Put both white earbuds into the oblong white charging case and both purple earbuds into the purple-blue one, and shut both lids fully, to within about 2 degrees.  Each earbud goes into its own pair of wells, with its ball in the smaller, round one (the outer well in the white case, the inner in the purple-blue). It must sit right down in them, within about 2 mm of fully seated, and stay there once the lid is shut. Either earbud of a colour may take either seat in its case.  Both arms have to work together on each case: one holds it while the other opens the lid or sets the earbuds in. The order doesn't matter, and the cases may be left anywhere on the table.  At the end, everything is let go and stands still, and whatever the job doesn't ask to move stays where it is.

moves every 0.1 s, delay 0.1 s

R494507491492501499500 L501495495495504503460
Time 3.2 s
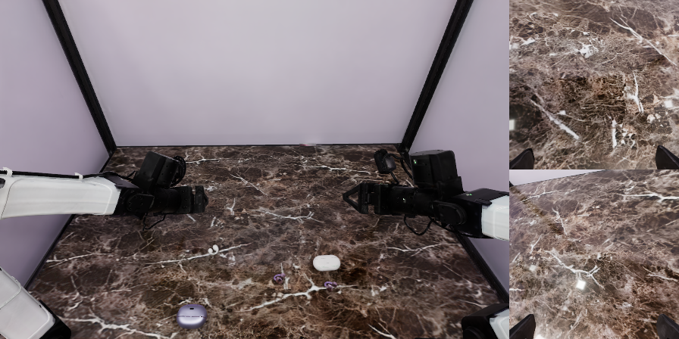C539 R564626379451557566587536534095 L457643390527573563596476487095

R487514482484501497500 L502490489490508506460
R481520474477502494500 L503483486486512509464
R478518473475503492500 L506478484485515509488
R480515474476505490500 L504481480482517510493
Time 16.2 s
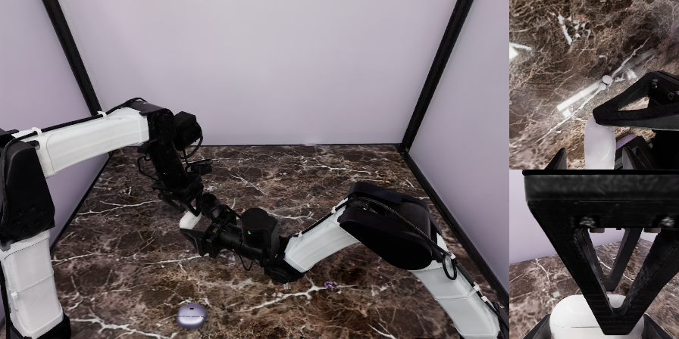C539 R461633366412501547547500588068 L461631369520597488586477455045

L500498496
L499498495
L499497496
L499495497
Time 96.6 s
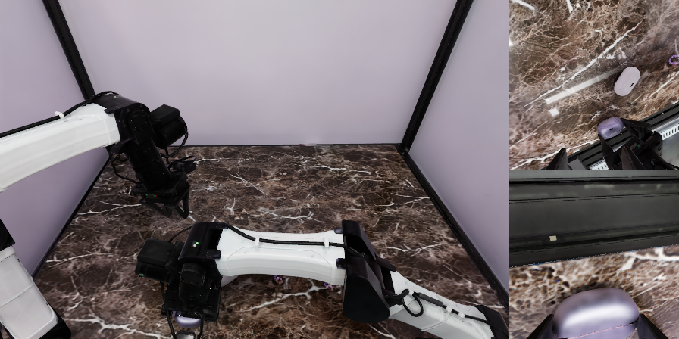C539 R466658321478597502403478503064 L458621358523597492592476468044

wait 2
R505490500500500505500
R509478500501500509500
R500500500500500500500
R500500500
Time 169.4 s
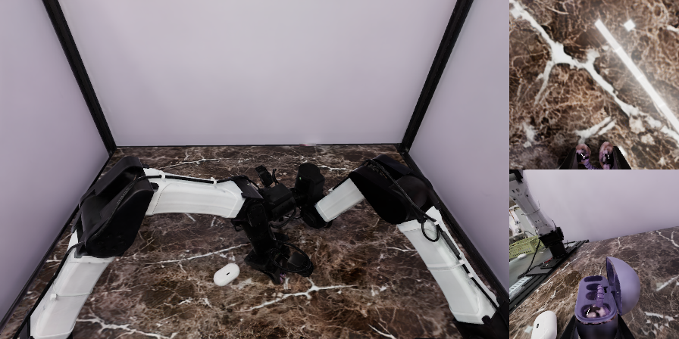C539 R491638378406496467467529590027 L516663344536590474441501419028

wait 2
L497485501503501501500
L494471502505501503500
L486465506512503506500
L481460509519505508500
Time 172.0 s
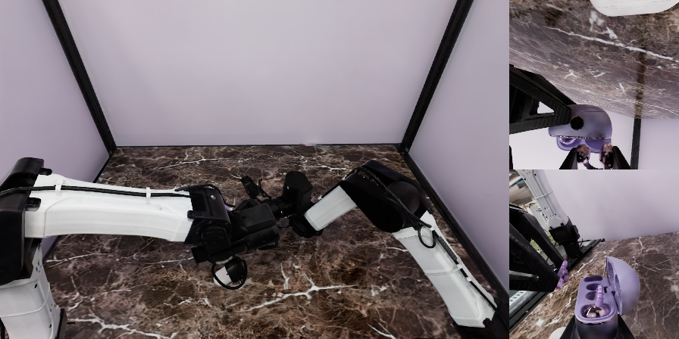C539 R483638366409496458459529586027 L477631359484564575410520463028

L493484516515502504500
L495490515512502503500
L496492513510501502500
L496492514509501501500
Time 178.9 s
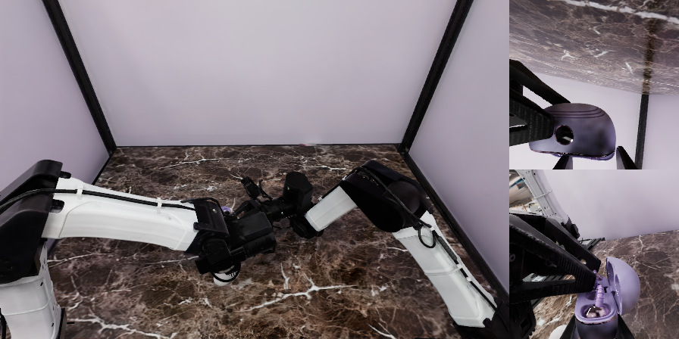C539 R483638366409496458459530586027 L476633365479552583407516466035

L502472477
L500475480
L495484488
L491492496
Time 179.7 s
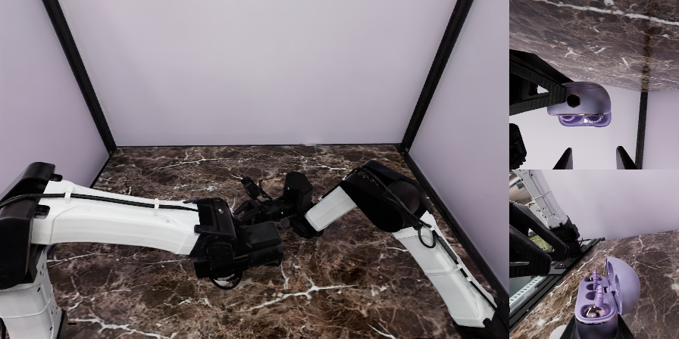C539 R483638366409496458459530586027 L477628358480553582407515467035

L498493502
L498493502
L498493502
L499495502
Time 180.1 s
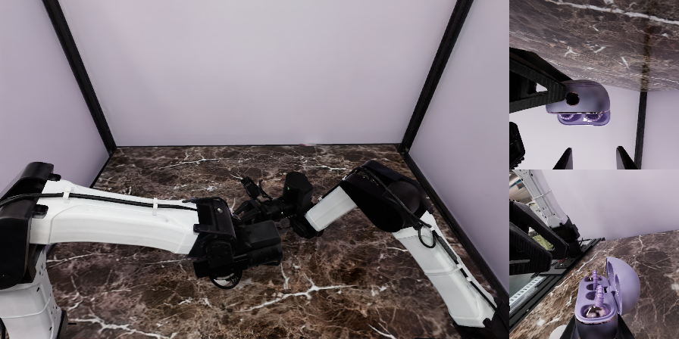C539 R483638366409496458459530586027 L477627358480553582407516467035

L499497501
hold
hold
hold
L500500504494499499494
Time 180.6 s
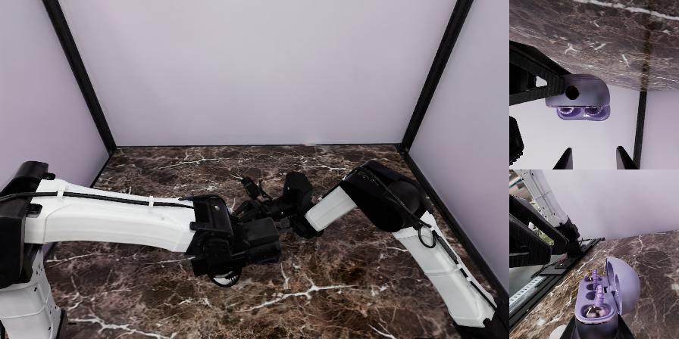C539 R483638366409496458459530586027 L477626359480553583407517467035

L500500508487497497494
L501500510480496495488
L502502509475497494488
L502508504471500494488
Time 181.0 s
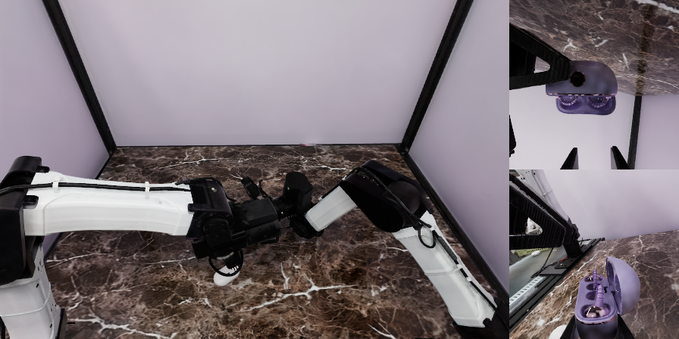C539 R483638366409496458459530586027 L476622364479561576411521459020

L503513501469502494489
L504515500469503493491
L506514500469504491493
L508515499470505490495
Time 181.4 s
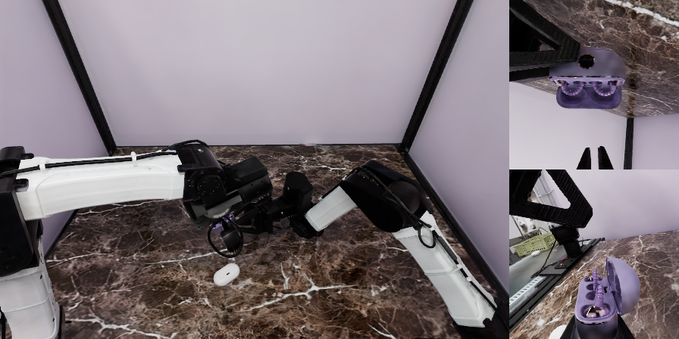C539 R483638366409496458459530586027 L475621368483578560415519451004

L509517499470507488500
L506521505470508488500
L503525511470510487500
L500528518471511487500
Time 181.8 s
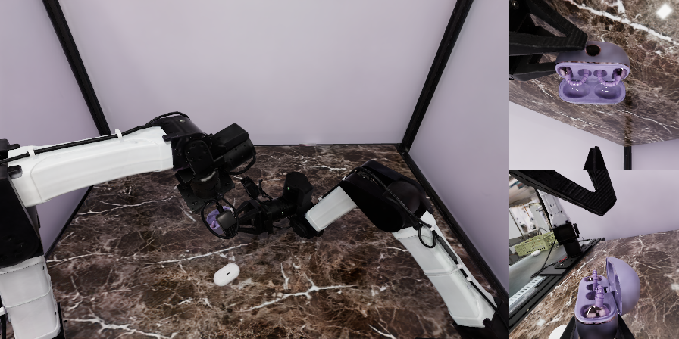C539 R483638366409496458459530586027 L472621373494590542417519447000

L500531521471512486500
L510535510477512489500
L519538498483512491500
L522531488488511494500
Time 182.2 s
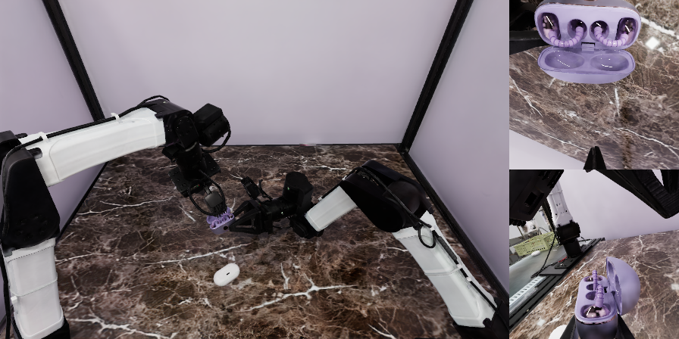C539 R483638366409496458459530586027 L467627382502597525418516445000

L524524487491510494500
L522519485493508495500
L522516482493506496500
L523515477493506497500
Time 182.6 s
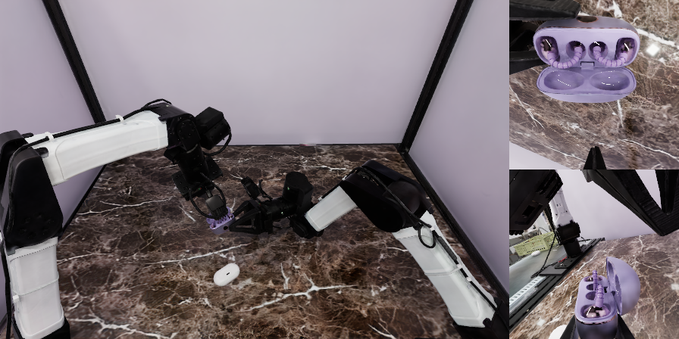C539 R483638366409496458459530586027 L469629380505597523416516448000

L523511475494505496500
L521509474494504497500
L518507473494502497500
L517505476494501496500
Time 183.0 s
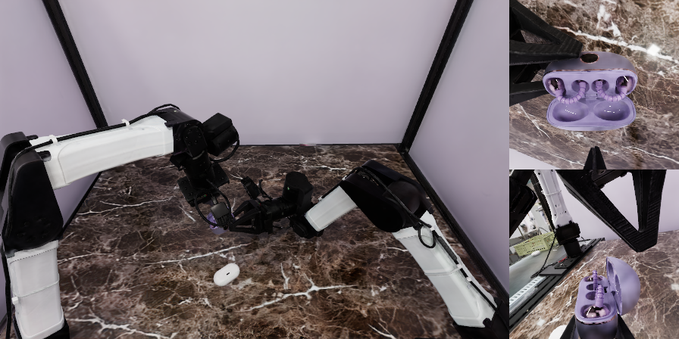C539 R483638366409496458459530586027 L474630375505597522414516451000

L514506477494501497500
L510506482495501497500
L507506484495501497500
L505498486495501497500
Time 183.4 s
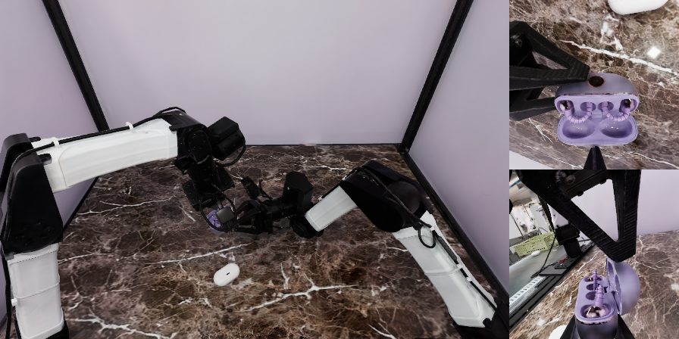C539 R483638366409496458459530586027 L476630373506598521414516451000

L504488487495502497500
L504481487495502497500
L505474488496502496500
L506480488496502496500
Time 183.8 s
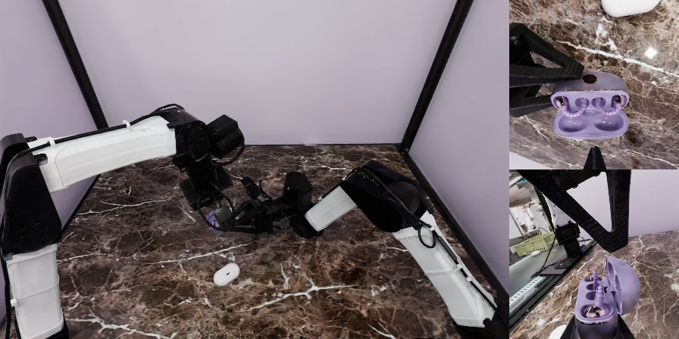C539 R483638366409496458459530586027 L475626372505598521415515450000

L505490488496502497500
L505497488495502497500
L507499489496502497500
L508499490496502496500
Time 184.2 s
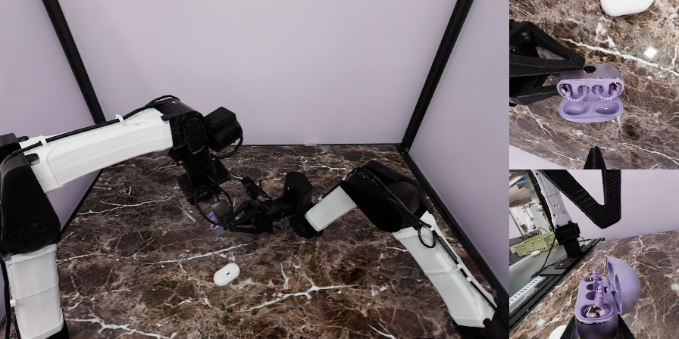C539 R483638366409496458459530586027 L474623371504598520415514450000

L509499491496502496500
L508498492497502496500
L507498493497502496500
L505498496498501497500
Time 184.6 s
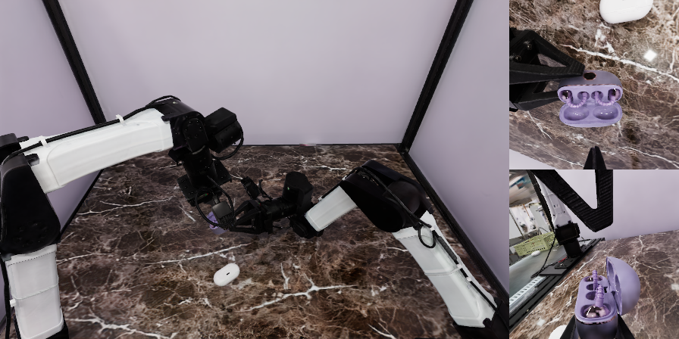C539 R483638366409496458459530586027 L476623369507598518414515451000

L503499498
hold
hold
hold
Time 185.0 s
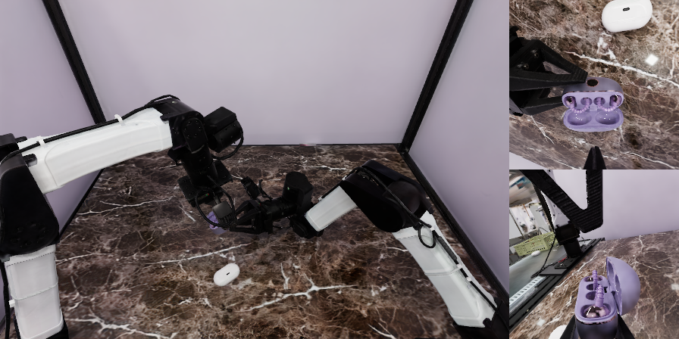C539 R483638366409496458459530586027 L476623368509598516414516451000

hold
L495505513
L491509522
L489512525
L491517527
L496522523
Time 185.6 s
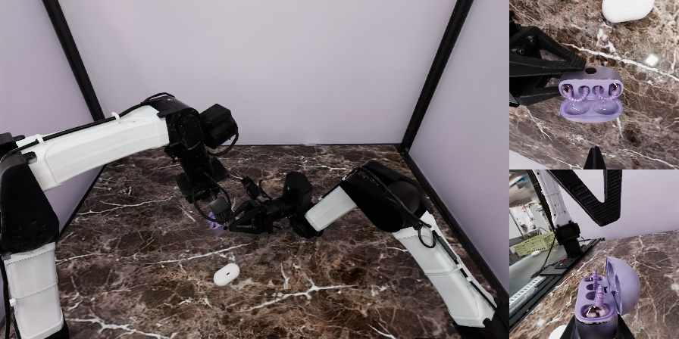C539 R483638366409496458459530586027 L473623373509598517416517449000

L500526518
L501528514499503502500
L501531509498502503500
L500533506497502503500
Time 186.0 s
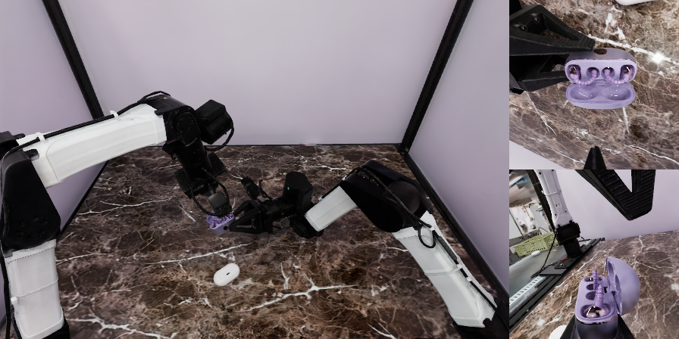C539 R483638366409496458459530586027 L474624376511597520416520450000

L501533504497502504500
L501532503497502503500
L502532503497501503500
L501530502497501503500
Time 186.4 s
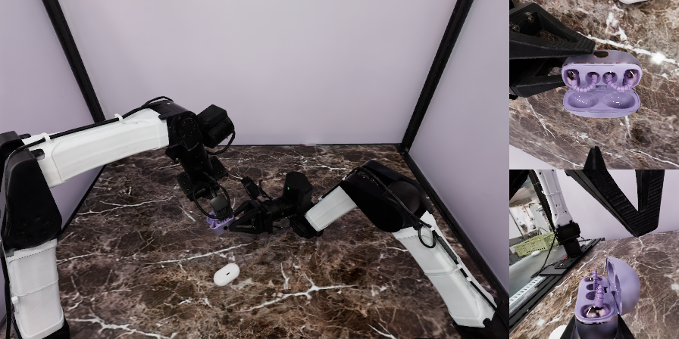C539 R483638366409496458459530586027 L474627377511597519415520450000

L501527502497501503500
L501524502497501503500
L500524501497501504500
L499524501497501504500
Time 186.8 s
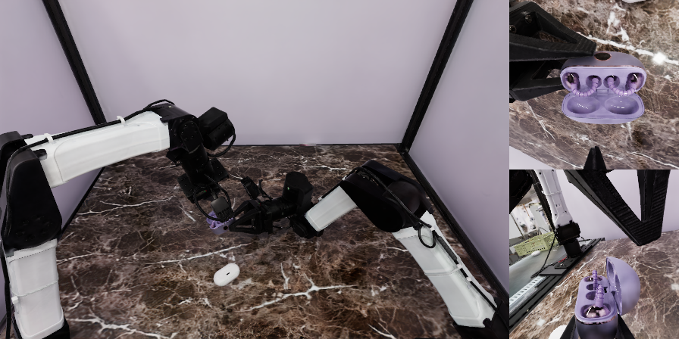C539 R483638366409496458459530586027 L474628377512597520416520450000

L499524501497501504500
L498521501497501504500
L499512501
L500503501
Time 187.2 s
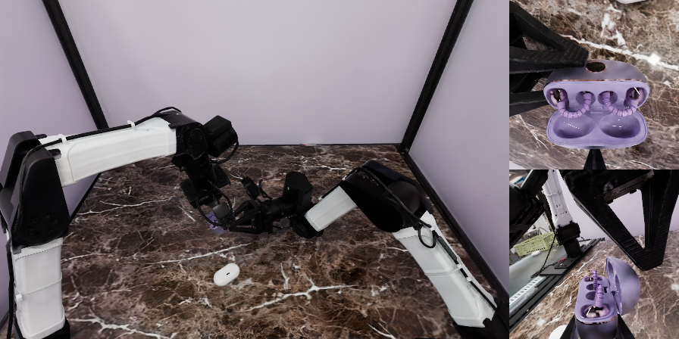C539 R483638366409496458459530586027 L474634377509598517415516450000

hold
L499498500
L499498500
L498498500
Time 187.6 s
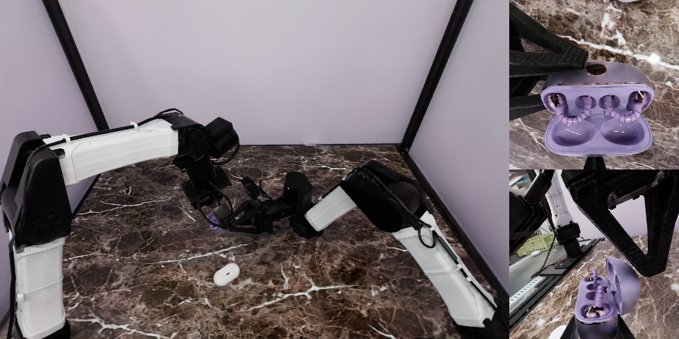C539 R483638366409496458459530586027 L474634377509598516414516451000

L499498500
L499498500
L499498500
L499498500
L499498500
hold
L501498496501499501500
L503498492502499502500
L504495488
L505493485
L505491483
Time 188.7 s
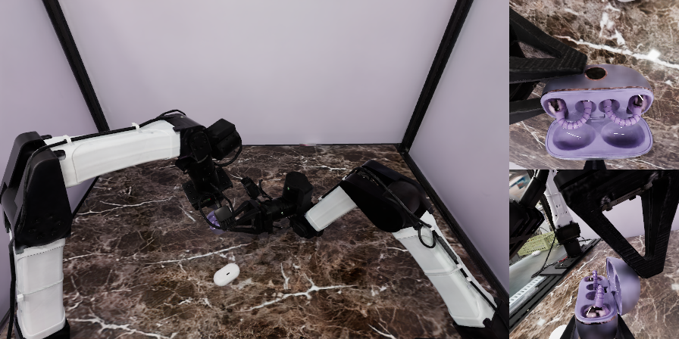C539 R483638366409496458458530586027 L475634376506598519413514452000

L507490479
R499500502 L510491477498498498500
R499500503 L511493476497499497500
R499500503 L510496479497499497500
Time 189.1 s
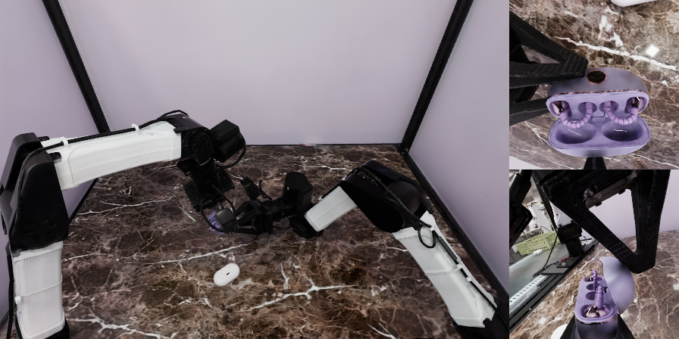C539 R483638365410496457458530586027 L476632374504598521414515452000

R499499503 L507499482496499497500
R499499503 L504499486496499497500
R500500502 L502498489497498497500
L500489491497498497500
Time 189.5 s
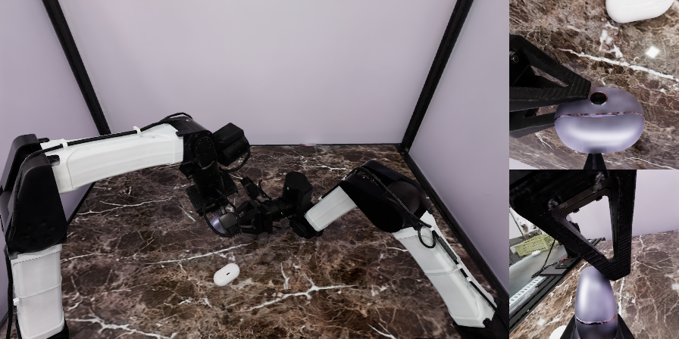C539 R483638366409496458459530586027 L478632371505598521413514452000

L499481490497498497500
L498473490497499498500
L498466491498499497500
L499470493499499497500
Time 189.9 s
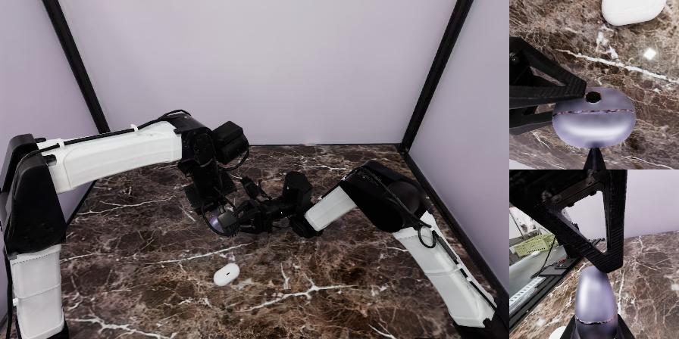C539 R483638367409495459459529587027 L477629370505598519414513451000

R502502499 L499479494
R502502498 L499487495
R502502498 L501489497
R502502498 L503489498500499497500
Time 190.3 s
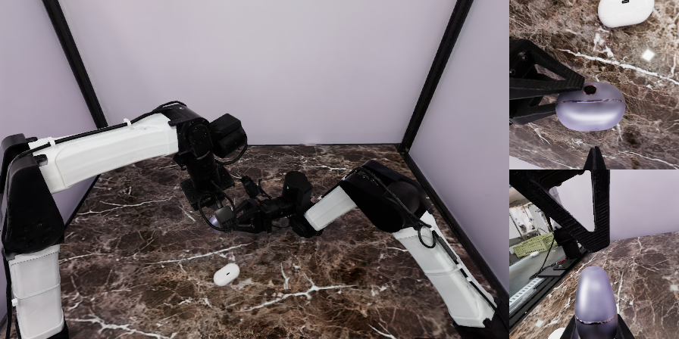C539 R483638367409495459459529587027 L476626369504598517414512451000

R502502498 L503489499501499497500
R502502498 L503491500
R502502498 L501495500
R502502498
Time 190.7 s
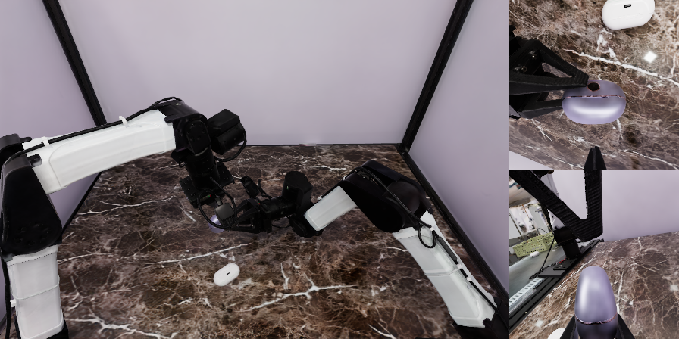C539 R483638367409495459459529587027 L477623369507598518415515450000

R502502498
R502502498 L500502501
R501502498 L500502501
R501502499 L500502501
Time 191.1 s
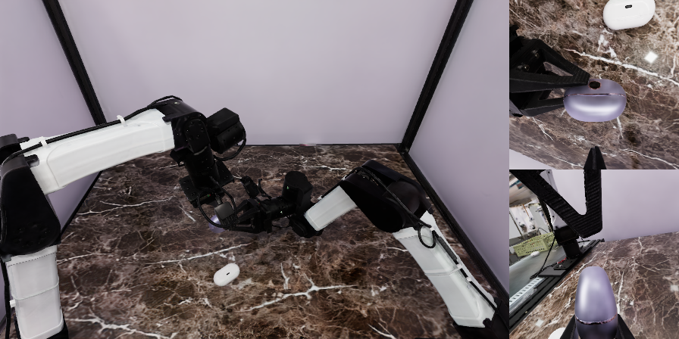C539 R483638366409495458459529586027 L477623369507598518415515450000

R501502499 L500502501
hold
hold
hold
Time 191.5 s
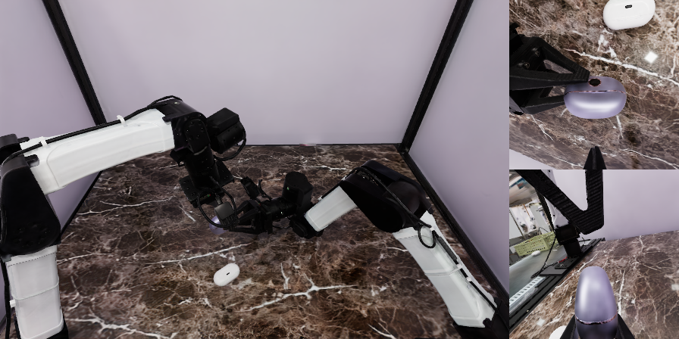C539 R483638366409496458459530586027 L477623369507598518415515450000

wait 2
R511503497506506499490 L498502501498493499540
R522506492512511499490 L496502501496485497540
R530506490518515498490 L494502501494478496532
R528493494525517500490 L492502500493474495505
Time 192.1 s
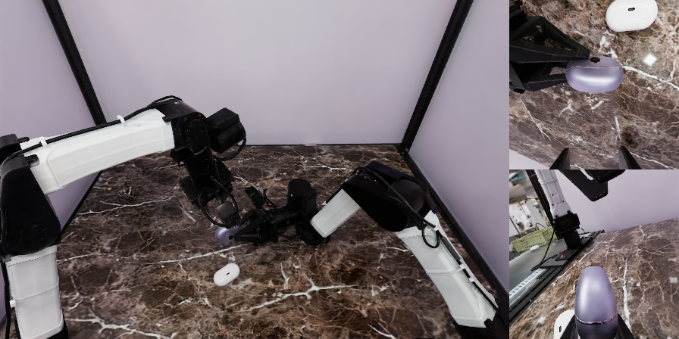C539 R489646360407502462465531588027 L477623368508598517419516443041

R526487500530517499490 L490501501492471495500
R526491500530517497490 L490501500492470495500
R527499498529515493490 L490501499491470495500
R528504497529513490490 L490500499491470495500
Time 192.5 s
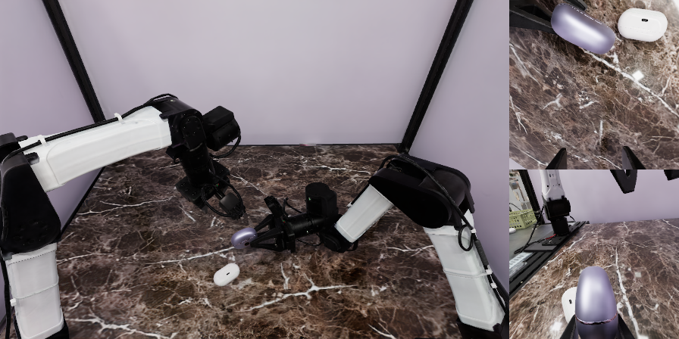C539 R499643358403511478479508597027 L475624369508599514438516423044

R528507497528511487490 L490500499491470496500
R528506497528509486490 L490500499491470496500
R528507496527506484490 L491499498491470496500
R528510495526504482490 L491499499491470496500
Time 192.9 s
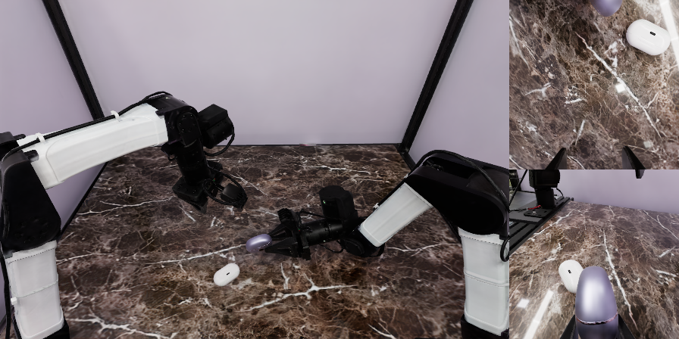C539 R508645355404526492488486598027 L472624369509599509462512408044

R529512494525502481490 L491499499491470496500
R530513492524500480490 L491499499491470496500
R531515491522499478490 L492499499491470496500
R531515490521497477490 L492499498491470496500
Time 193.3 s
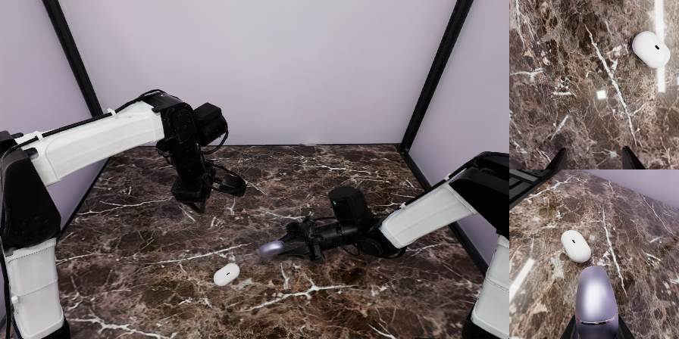C539 R516647353409542502486465593027 L470624369511599505489506401044

R526522492517497480490 L492499498491470497500
R520529492513496484490 L491499498491471497500
R514529492507496488490 L493499497493477498500
R508525494504497492490 L492499497493477498500
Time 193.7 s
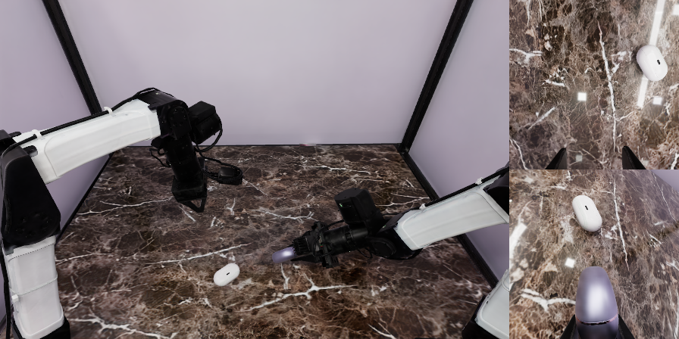C539 R523652352417555508479455587027 L468624370513599501515499401044

R503520496502498496490 L492499497492476498500
R500515496501498498490 L490499497491473498500
R498508497 L489499497490471498500
R499505497 L489499496490471498500
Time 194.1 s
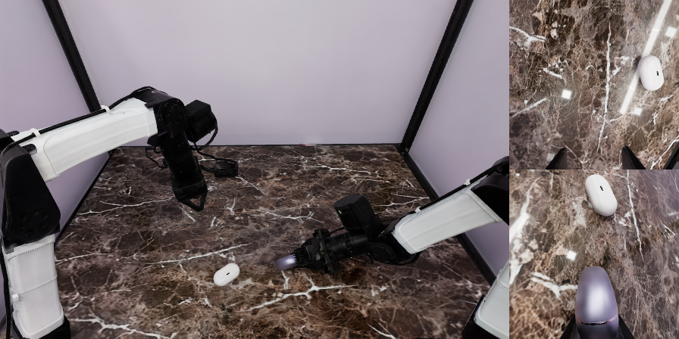C539 R523656352418557508477454586027 L466624370514599499537493407044

R500505496 L490499495489470498500
R500505496 L490499495489470498500
R500505496 L489499495489470499500
R500505496 L489499495489470499500
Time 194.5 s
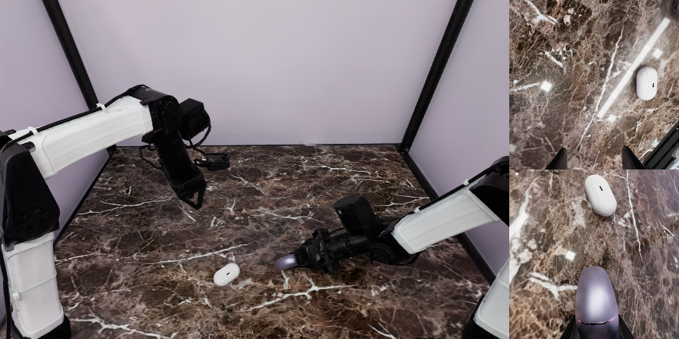C539 R523656352418556508476453585027 L464624371517598495560486422044

R500505496 L489500494488471499500
R500505496 L490500494488471499500
R501505496 L489500494488471499500
R501505496 L492500493490478500500
